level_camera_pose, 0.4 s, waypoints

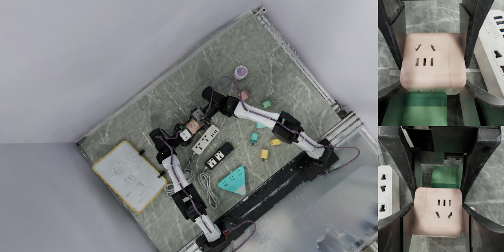R 22 1294 98, -71 30 -64, -67 0 75, 58. L 11 1330 89, 74 28 61, 63 0 -77, 58. Camera 1347, 0 100 8, 100 0 0
R506823275429530436433500575058 L503832272574528561563500423058

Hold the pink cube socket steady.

R506825275429532438435501576045 L502833272574528561564499423072
